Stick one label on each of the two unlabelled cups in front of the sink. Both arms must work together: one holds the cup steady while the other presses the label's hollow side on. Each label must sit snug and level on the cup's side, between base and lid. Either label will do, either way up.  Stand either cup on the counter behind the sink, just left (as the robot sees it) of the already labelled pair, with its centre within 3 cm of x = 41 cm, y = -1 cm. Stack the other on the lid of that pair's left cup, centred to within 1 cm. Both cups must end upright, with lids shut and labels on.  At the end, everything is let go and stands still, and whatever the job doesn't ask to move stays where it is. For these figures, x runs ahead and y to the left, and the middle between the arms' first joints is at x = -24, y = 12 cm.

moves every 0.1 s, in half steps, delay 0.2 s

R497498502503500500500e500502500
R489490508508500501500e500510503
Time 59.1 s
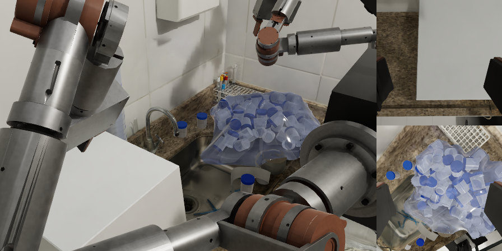C533 R573606575476596516595520523072e563590516 L449590368455583533560501580072e458576288

R473480514517496503500e500520503
R457470516525492504500e500530503
R442464512530490503500e500540503
R426460504534486505500e502548503
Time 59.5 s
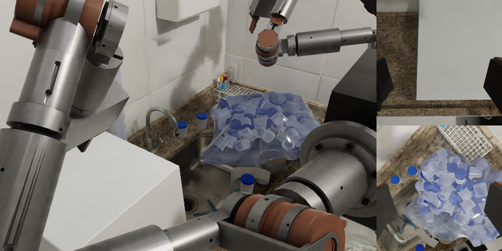C533 R568602576473593524594520529072e563593515 L449590368455583533560501580072e458576288

R413460489538480505500e502556503
R402466470538474502500e505562504
R394478448536468501500e508566504
R392494425534464500500e511568505
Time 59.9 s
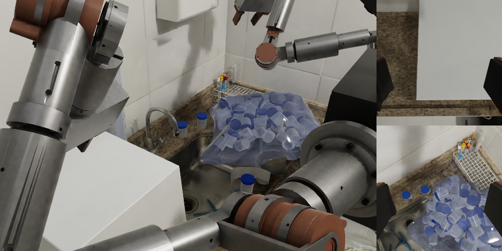C533 R550593575465583543588514546072e564603515 L449590368455583533560501580072e458576288

R394514404532460497500e515572504
R400540385529456492500e518572504
R415566372523454488500e521572505
R433588363520454483500e524570505
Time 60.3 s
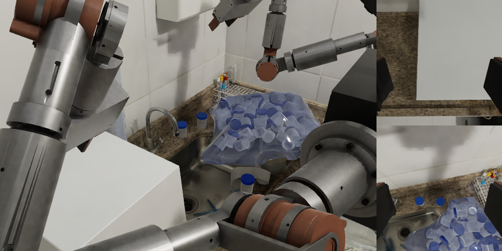C533 R526593556451572549571499571072e566617516 L449590368455583533560501580072e458576288

R455604362516456481500e525566507
R476616367512458479500e526562506
R497620379510462476500e526556506
R513616395507468475500e525548507
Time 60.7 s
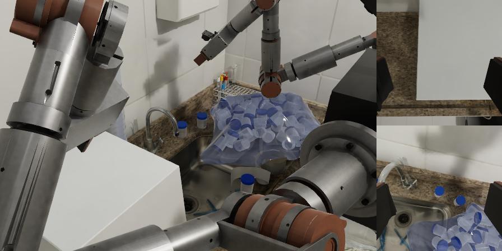C533 R513612526444573540541482589072e571631517 L449590368455583533560501580072e458576288

R521604413506472478500e522542506
R525588432504478482500e521534505
R523566454502484486500e515526504
R515538477501492492500e510514503
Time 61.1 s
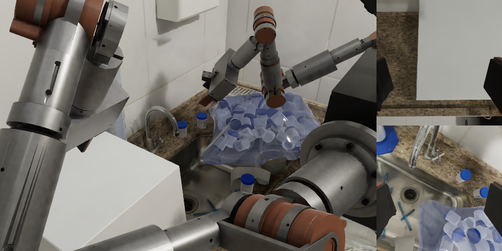C533 R516634504449580531516473595072e575640517 L449590368455583533560501580072e458576288

R505514494e504506502
hold
hold
hold
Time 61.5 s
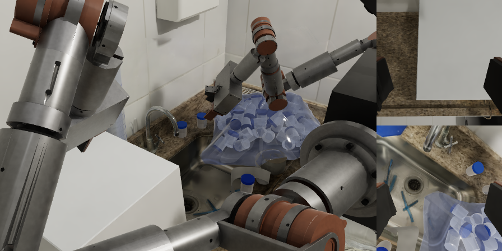C533 R518641499452583529509471595072e577642518 L449590368455583533560501580072e458576288

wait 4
R496498495501496502500e500500503
R487496482502490503500e498496504
R474494464506480508500e496490508
R463492445507472513500e495486511
R459492426507464513500e492482513
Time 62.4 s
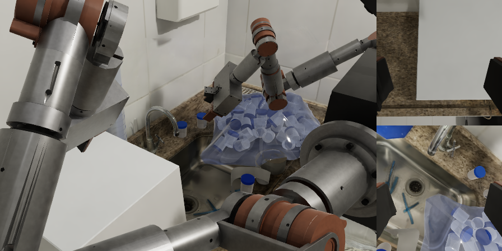C533 R516641496448581528504470595072e577642519 L449590368455583533560501580072e458576288

R461498405508458511500e491476514
R468506390507454513500e488472518
R479516379504450509500e489470523
R495532373502448506500e489466523
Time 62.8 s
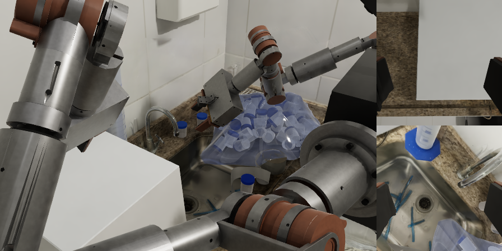C533 R508640478434574514480465592072e575638521 L449590368455583533560501580072e458576288

R509544373498450501500e490462524
R526558382496452495500e490460524
R539566393494456492500e490458524
R547572412493464487500e490456524
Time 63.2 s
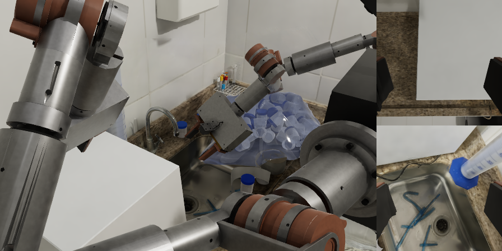C533 R508648450432572486448465578072e573631526 L449590368455583533560501580072e458576288

R553572430491470484500e492456523
R553568447490474483500e493456525
R547564463489482481500e495458524
R540556476489488481500e497462520
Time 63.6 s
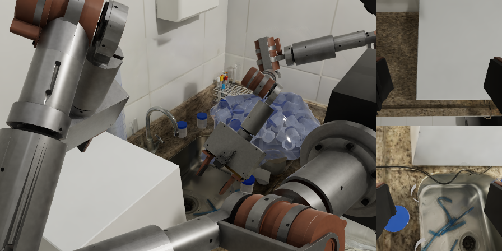C533 R518663431446576464426477563072e572622531 L449590368455583533560501580072e458576288

R532548489490492483500e497464517
R523538498491496484500e499468516
R516528501493500487500e498474511
R508518501495502494500e499482506
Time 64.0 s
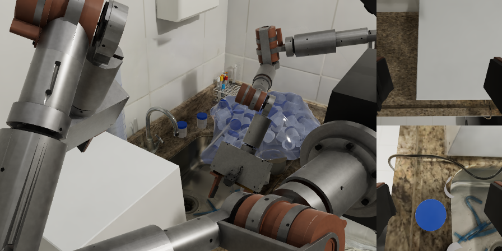C533 R527674425461579453418494557072e571615536 L449590368455583533560501580072e458576288

R504510502498500497500e499488506
R501504502e500496503
hold
hold
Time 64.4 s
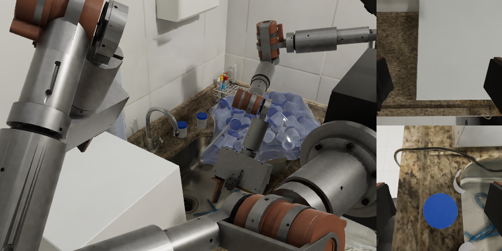C533 R528678425464579450419500558072e571611537 L449590368455583533560501580072e458576288

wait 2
R500512500500500500495
R503524500500500500495
R503530500
R500518500
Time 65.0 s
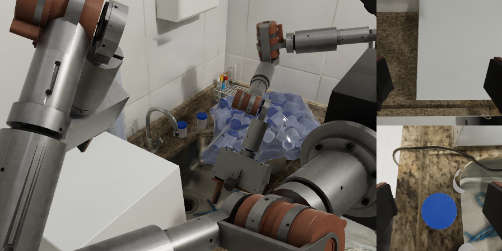C533 R528679426464579450419500558069e571612537 L449590368455583533560501580072e458576288

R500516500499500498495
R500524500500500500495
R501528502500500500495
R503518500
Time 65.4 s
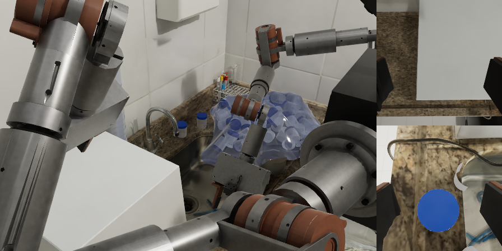C533 R528684426464579450419500558065e572615537 L449590368455583533560501580072e458576288

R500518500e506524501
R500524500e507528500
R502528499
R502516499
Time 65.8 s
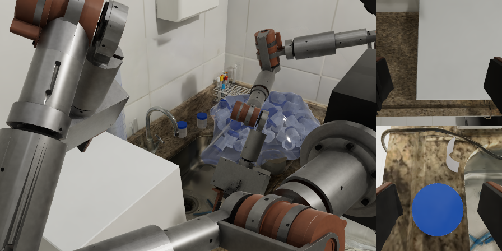C533 R528688426464579450419500558061e572619537 L449590368455583533560501580072e458576288

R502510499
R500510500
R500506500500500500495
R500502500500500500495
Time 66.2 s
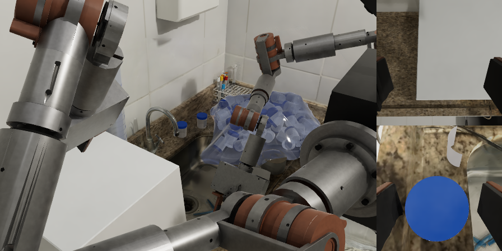C533 R528692426464579450419500558061e573621537 L449590368455583533560501580072e458576288

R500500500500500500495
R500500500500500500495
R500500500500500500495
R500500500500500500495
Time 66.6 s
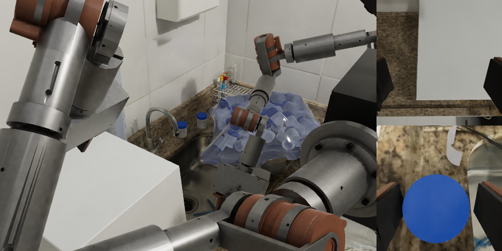C533 R528692426464579450419500559054e573622537 L449590368455583533560501580072e458576288

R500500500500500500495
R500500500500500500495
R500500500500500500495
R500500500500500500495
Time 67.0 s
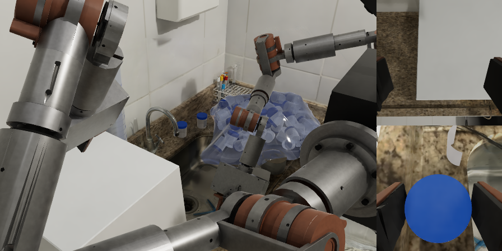C533 R528692426464579450419500559048e573622537 L449590368455583533560501580072e458576288

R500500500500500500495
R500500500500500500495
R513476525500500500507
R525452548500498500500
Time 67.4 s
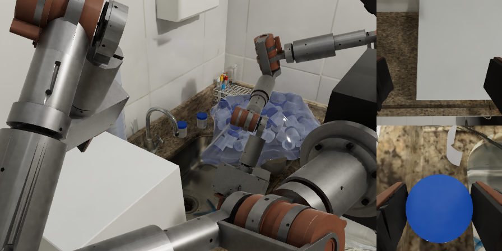C533 R528692426464579450419500559046e573621538 L449590368455583533560501580072e458576288

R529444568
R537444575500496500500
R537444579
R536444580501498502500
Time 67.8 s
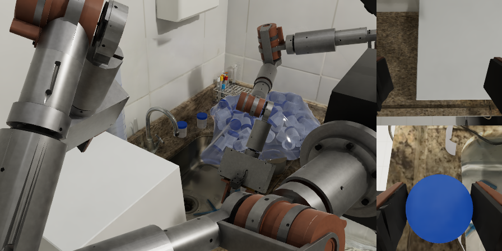C533 R535683436466579449417501556046e576615548 L449590368455583533560501580072e458576288

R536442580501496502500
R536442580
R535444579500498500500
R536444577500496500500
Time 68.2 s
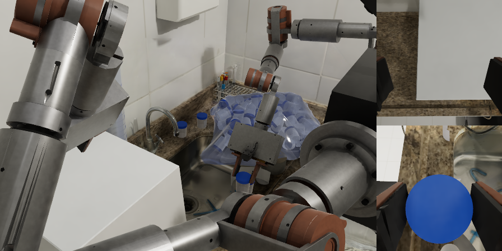C533 R543671453467579448416500554046e585604565 L449590368455583533560501580072e458576288

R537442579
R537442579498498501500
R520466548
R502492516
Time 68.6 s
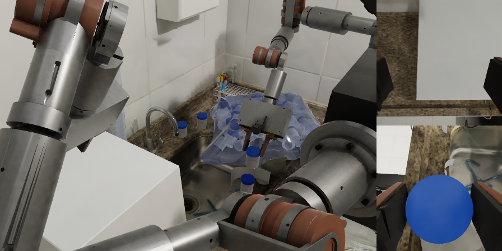C533 R552659469469579447414501551046e597595579 L449590368455583533560501580072e458576288

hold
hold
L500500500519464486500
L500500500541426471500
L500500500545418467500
